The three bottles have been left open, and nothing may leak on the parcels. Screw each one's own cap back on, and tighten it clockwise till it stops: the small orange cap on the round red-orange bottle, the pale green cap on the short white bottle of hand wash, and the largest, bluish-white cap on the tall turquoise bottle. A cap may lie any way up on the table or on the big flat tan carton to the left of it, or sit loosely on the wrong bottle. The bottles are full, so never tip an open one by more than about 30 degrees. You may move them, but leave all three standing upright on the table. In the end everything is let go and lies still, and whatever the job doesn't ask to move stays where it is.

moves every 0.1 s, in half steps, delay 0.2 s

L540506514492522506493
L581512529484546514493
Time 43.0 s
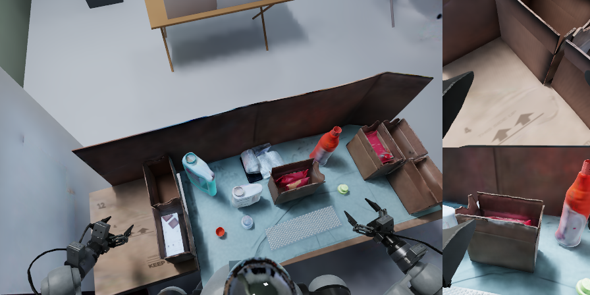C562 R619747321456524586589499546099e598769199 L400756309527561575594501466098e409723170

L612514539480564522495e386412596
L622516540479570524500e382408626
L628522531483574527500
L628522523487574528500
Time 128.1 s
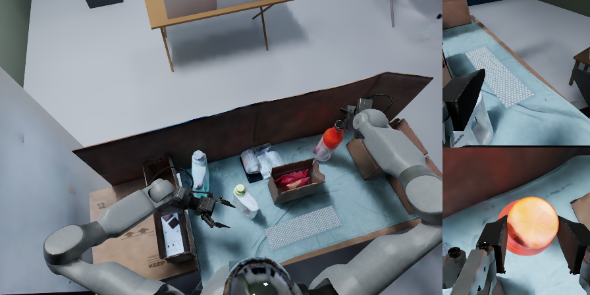C562 R629756409508586550599499484042e626653289 L506762309592529475474502403087e382700268

R513508394498458501490e532474415 L475516477501474504500
R514508382496452501490 L538518483500490500500
R515508388498456501490 L539510485
R512508398498462499490 L513506489
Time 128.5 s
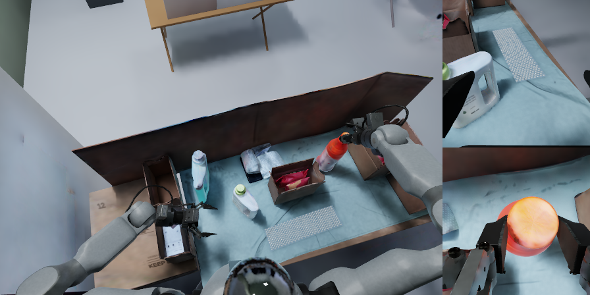C562 R631755392494586550599499514042e633650274 L496766307594534498497502400097e375701243

R503504410499464502490e502478447
R499502417499464502490e494476459
R502506420496468499490
R500508428496472499490
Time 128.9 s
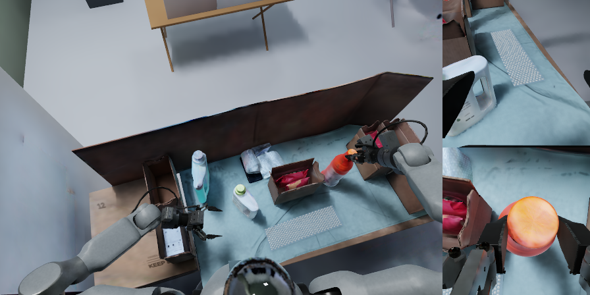C562 R632755373479586546590499543042e638648260 L499767306594534498497502400097e376701245

R492506434498472501490
R485504438499472502490
R485506440499474502490
R485506440498474501490e506502470
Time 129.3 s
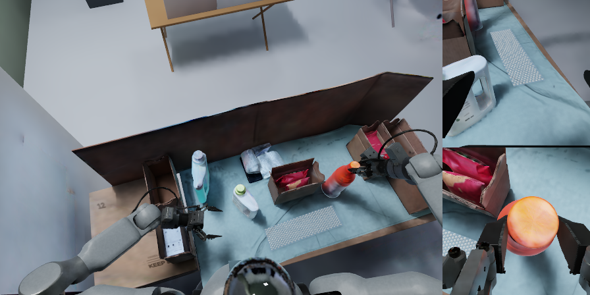C562 R631756359470587540578499563042e638646253 L499767305594534497497501400097e376701245

R476504440498474501490
R470504442498474501490
R467504446498472501490
R466504448498474499490
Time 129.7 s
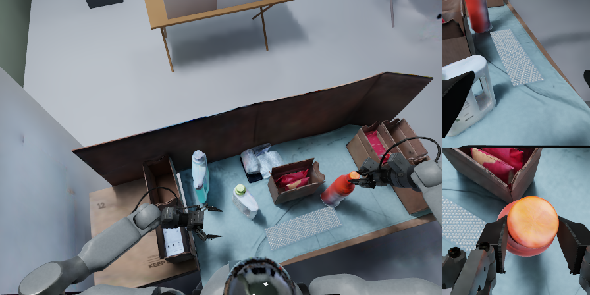C562 R627756348462587533563499577042e639646247 L499767305594534497497501400097e376701246

R464506449498476499490
R457504450498474501490e501500482
R449504450498472501490e504504485
R443504450498470501490
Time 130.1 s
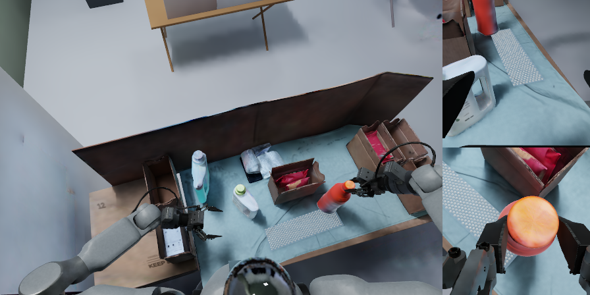C562 R620756338457587524546498589042e638644244 L499767305594534497497501400097e376701246

R438504453498468501490
R435502454499468502490
R431502455499466502490
R427502456498464501490
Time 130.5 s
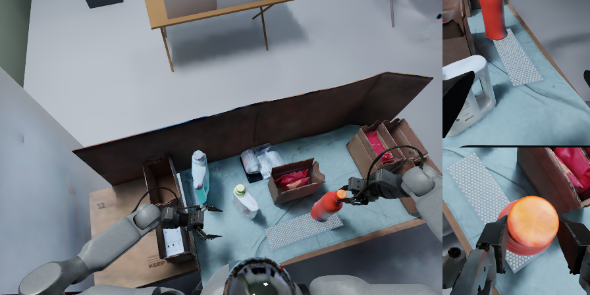C562 R610756329453587514525499597042e638644242 L499767305594534497497501400097e376701246

R420502458498464501490
R418504458498464501490e511516513
R414504459498462501490e513520520
R409504462498460501490
